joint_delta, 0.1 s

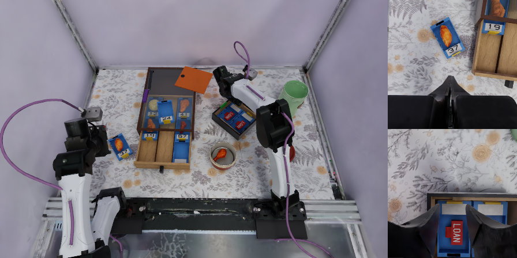R joints 24 129 106 -47 42 60, 488 -183 90, 52 -50 -69, -69 -72 0, 41. L joints 10 40 53 -59 4 3, 185 335 217, 70 7 -71, 10 -99 0, 0. Camera -174 -3 966, 49 3 -87, 1 -100 -2

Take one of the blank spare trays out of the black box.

R501498494498506504499
